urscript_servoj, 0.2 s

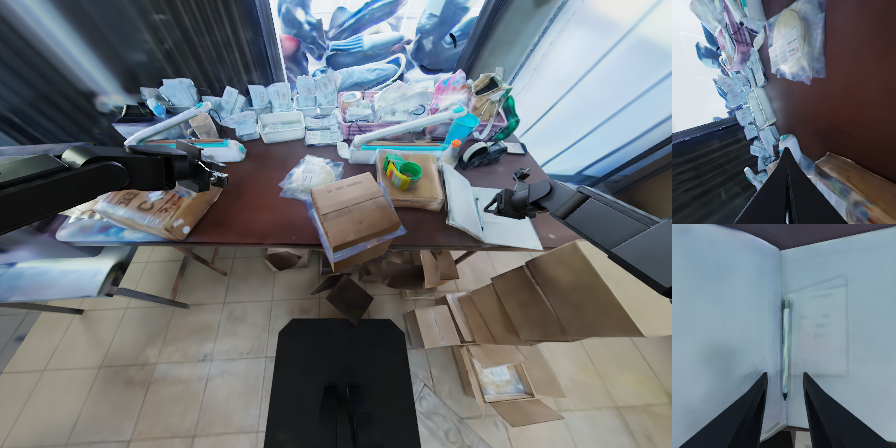R joints -35 53 51 -56 -82 -2 48, 583 -486 54, 33 12 -94, -17 -97 -19, 35. L joints 57 -66 -77 96 -11 -23 -7, 608 327 223, 70 -31 -64, -58 27 -77, 0. Torso joints 44. Base. Camera 219 23 596, 50 1 -87, 1 -100 0
servoj([-0.6080, 0.9222, 0.8903, -0.9820, -1.4268, -0.0335, 0.8379]) # right
rq_move(165) # right
servoj([0.9925, -1.1523, -1.3467, 1.6736, -0.1961, -0.4073, -0.1154]) # left
rq_move(255) # left
set_torso([0.044])
set_base([0.000, 0.000, 0.0000])

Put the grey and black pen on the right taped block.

servoj([-0.6078, 0.9064, 0.8903, -0.9398, -1.4268, -0.0143, 0.8183]) # right
rq_move(210) # right
